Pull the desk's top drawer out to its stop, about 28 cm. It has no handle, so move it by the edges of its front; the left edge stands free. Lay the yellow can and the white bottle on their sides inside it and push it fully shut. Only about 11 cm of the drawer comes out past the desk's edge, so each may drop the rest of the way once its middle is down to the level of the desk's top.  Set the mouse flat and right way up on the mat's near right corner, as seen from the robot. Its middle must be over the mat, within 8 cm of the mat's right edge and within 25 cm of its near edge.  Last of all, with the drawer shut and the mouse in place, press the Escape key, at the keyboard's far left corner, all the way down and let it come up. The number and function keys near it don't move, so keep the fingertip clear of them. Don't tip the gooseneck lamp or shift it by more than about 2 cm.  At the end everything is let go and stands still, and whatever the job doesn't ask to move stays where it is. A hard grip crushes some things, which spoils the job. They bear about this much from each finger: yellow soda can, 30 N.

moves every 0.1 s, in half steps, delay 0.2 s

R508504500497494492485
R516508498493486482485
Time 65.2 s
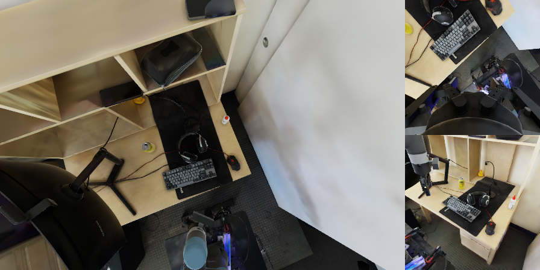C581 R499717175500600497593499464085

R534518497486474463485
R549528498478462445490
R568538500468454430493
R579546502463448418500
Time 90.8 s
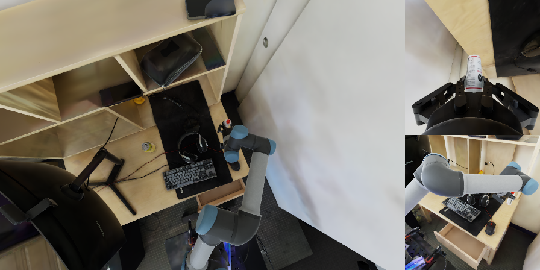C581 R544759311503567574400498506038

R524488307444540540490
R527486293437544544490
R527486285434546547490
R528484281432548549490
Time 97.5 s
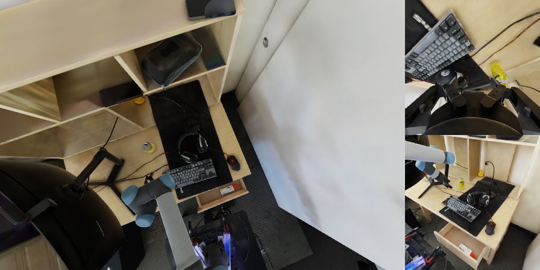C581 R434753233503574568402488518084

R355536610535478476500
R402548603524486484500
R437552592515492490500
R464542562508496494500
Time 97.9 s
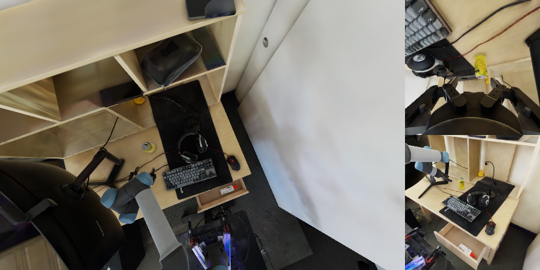C581 R415754244503560580400498506084

R480530540
R489520523
R494514511
R497510506
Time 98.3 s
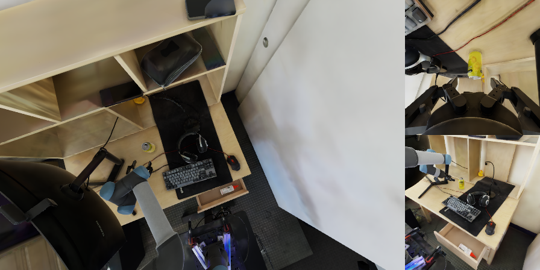C581 R410758251503557582400500504084

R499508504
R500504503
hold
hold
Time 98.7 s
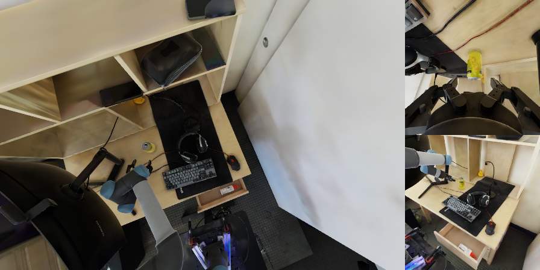C581 R410760252503557582400500504084

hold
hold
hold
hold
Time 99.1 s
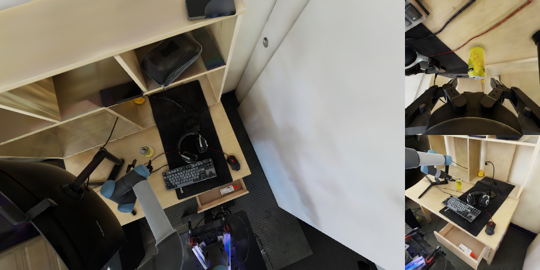C581 R410760252504557582400500504084

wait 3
R489512494
R479526490
R479550524
R481572560
R486580582
R494580595
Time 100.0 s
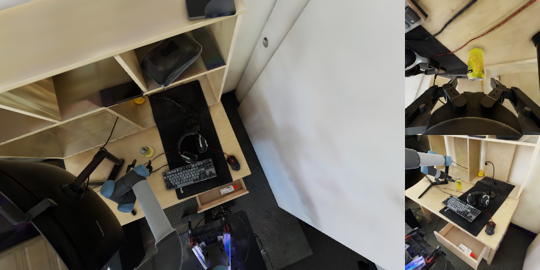C581 R409763253504557582400500504084

R498570585
R501560574
R500542551
R500530534
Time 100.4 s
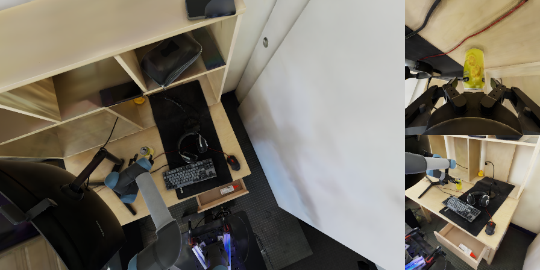C581 R408772264504557582400500504084

R499518518
R499512510
R497508506500498500479
R499508504500498500479
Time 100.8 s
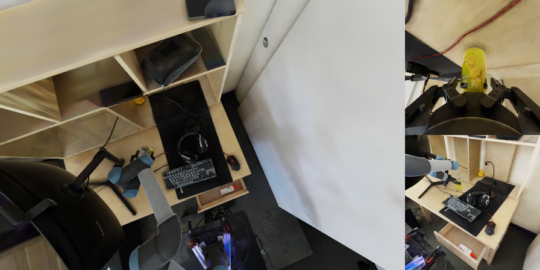C581 R408774268504557582400500504084

R497506503500498500479
R499504501
R500504500500500500487
hold
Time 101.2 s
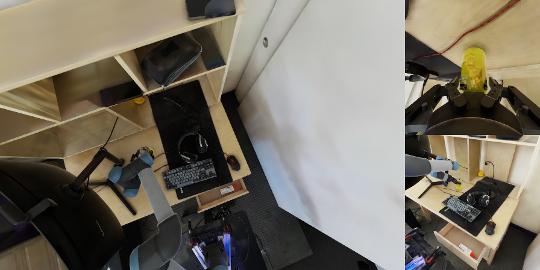C581 R408775268503557582400500504064

R500476497
R500450494
R500412469
R498376445
R497374435
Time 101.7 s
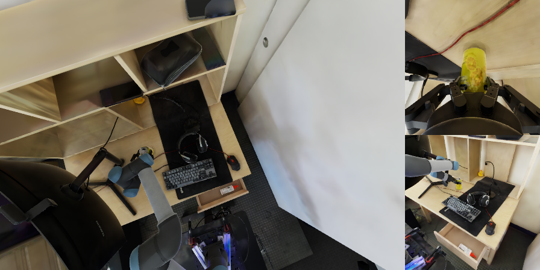C581 R408773268503557582400500504064

R495384431
R497416446
R497442463
R498464476
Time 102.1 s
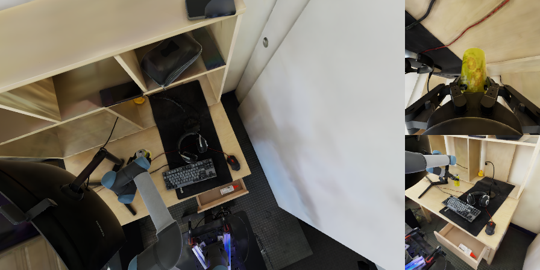C581 R408760261503557582400500504064

R497476486
R497482489
R497486492
R496488493
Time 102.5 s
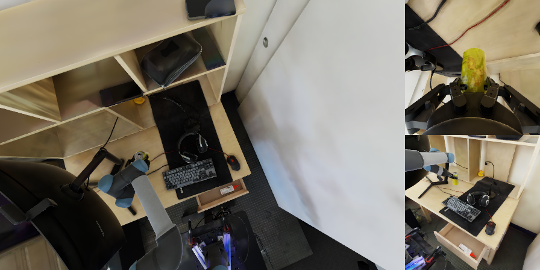C581 R408757259503557582400500504064

R497490494
R499494499
hold
hold
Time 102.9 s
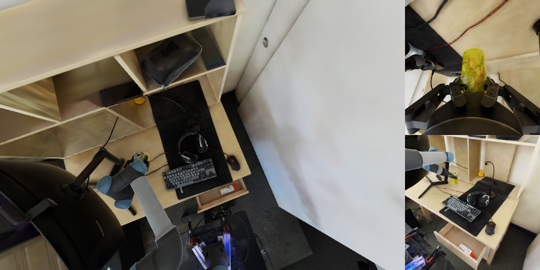C581 R407755258503557582400500504063

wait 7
R501504501
R501504501
R501504501
hold
hold
hold
hold
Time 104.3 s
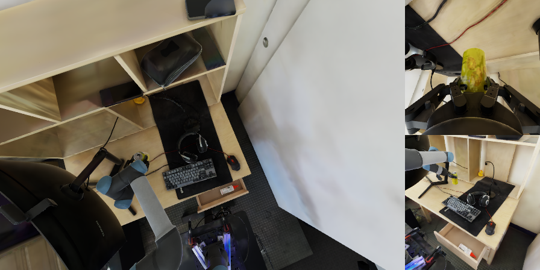C581 R407755258503557582400500504063

R520500486493504504500
R541500473487508507500
R582500446476516516500
R617498424466522523500
R648496404458530531500
R669496389449534537500
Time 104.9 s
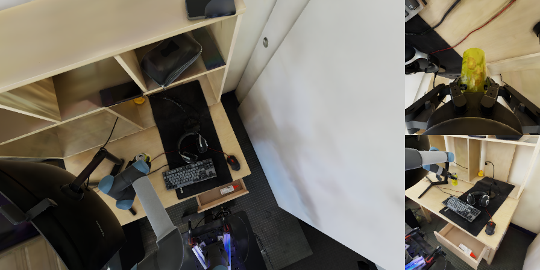C581 R414756255504563578400497508063

R680496380445538541500
R687496376442540541500
R689496371441542543500
R690496370439542544500
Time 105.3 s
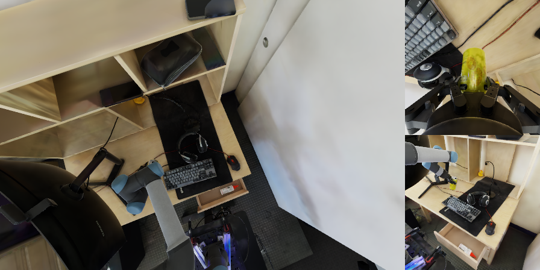C581 R434757242503578562404485523063

R689494369438544546500
R689494369438544546500
R687494367438544546500
R686494369438544546500
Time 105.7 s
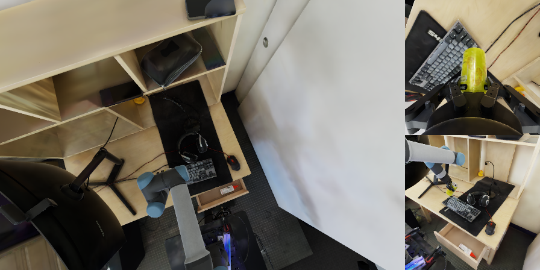C581 R457757227497592540413477545063

R684494370439542544500
R684492370439542544500
R683496371439542544500
R682502373439542544500
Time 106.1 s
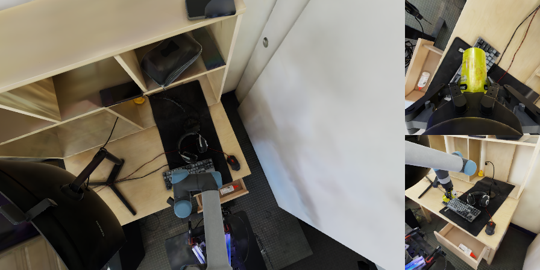C581 R480757212485597517427477565063

R676524376441542543500
R672544380442540544500
R653582390445538541500
R638614400447538540500
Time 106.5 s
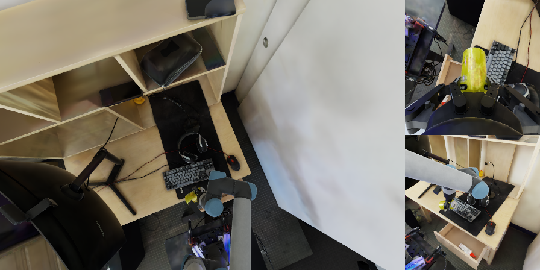C581 R503759198469595496444485581063

R608648419455532534500
R583674436462528530500
R552676456473520521500
R529672470483512514500
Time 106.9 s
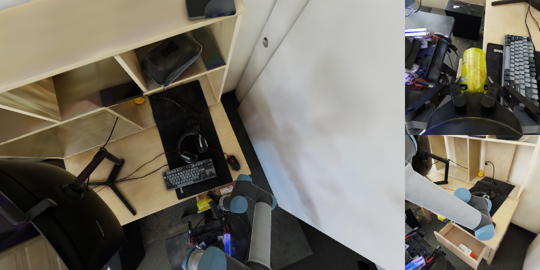C581 R519774187453587483458495591063

R514644480489506509500
R506618489493504504500
R501578493
R500548494
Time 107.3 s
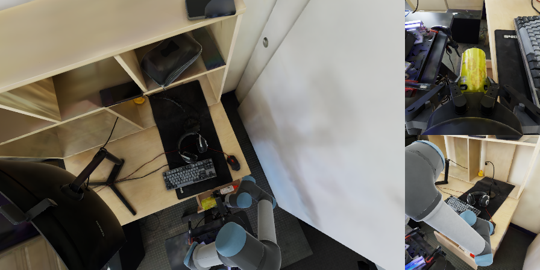C581 R523794184447582479463500593063

R500526497
R500512497
R500506500
hold
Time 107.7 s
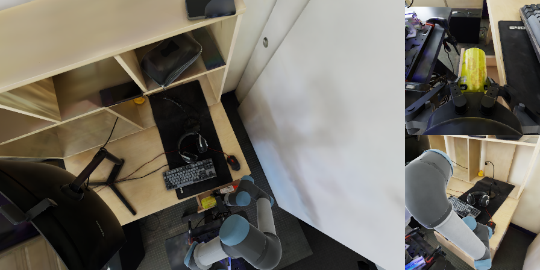C581 R523799183446582479463500593063

R500500500500500500509
R500500500500500500509
R500498500500500500509
R500498500500500500509
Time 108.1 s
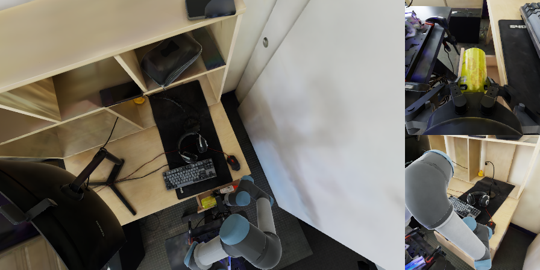C581 R523800183446582479464500593063

hold
hold
hold
hold
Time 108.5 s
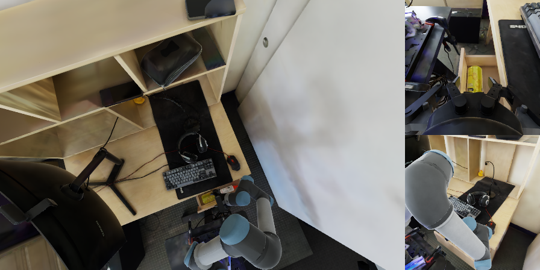C581 R523800183446582479464500593072

hold
hold
hold
hold
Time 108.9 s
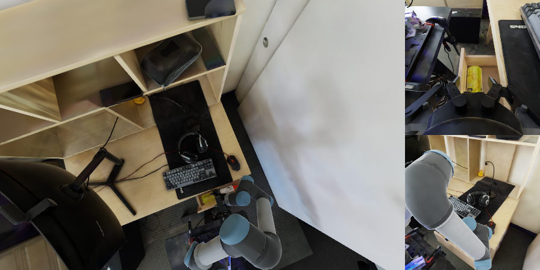C581 R523799183446582479464500593072

R514482500503498500500
R528464500
R572462501523490506460
R610466502541484510460
R646480503564476515460
R665492503578470518490
R675500504586466521460
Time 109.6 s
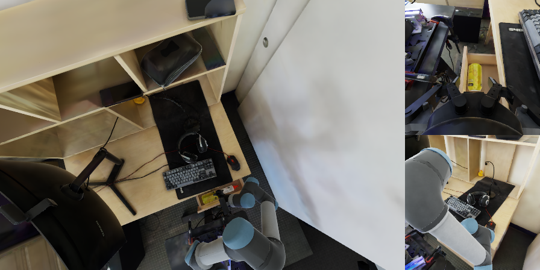C581 R532795183445582485460490591063

R680506503592464521460
R681512504595464521466
R680516503596464522467
R673534502596462522472
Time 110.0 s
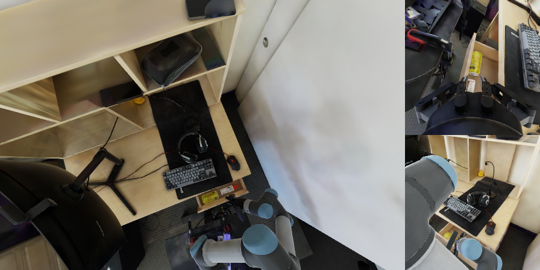C581 R553795184438578506450455574027

R663550500598462523484
R643590498598462523500
R622624496598464523500
R588660494593466522500
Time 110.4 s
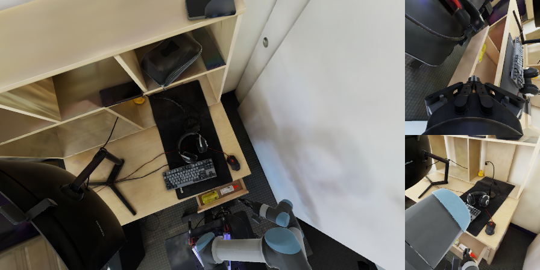C581 R574799185429566524446426542001

R559688491588468522500
R524684498575472518499
R499672507565476517499
R478628520545484511499
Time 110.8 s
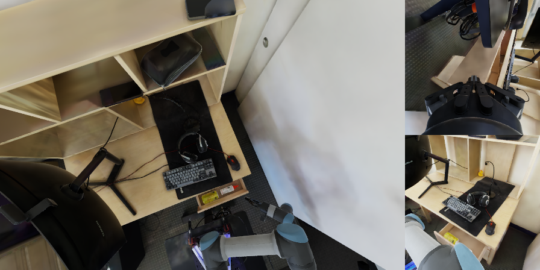C581 R585817184419547534451413503001

R466586529530490507499
R465550536517496506499
R465528541509498503499
R466516551
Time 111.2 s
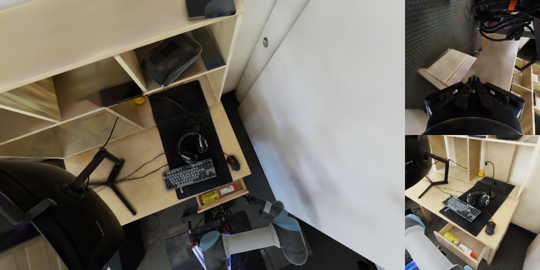C581 R583832186415537537455412484001

R466510560
R464508574
R460506584
R455506594
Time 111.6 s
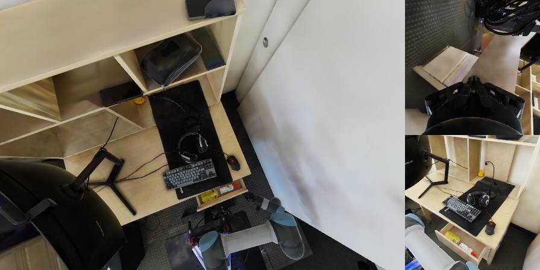C581 R580833193415536537455412482001

R453506602
R451506606
R450506608
R450506608
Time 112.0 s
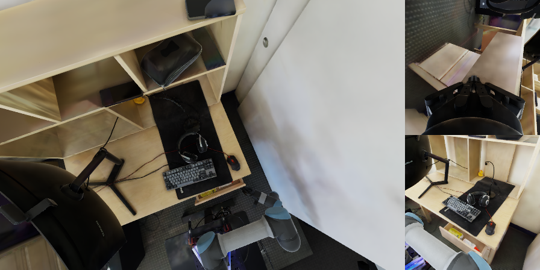C581 R575833204415536537455413482001

R448504609
R448504609
R448504609
R448504609
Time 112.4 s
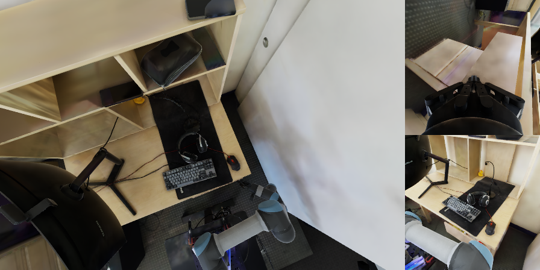C581 R570833217415536537455413482001

R448504609
R448504609
R450504608
R450504608
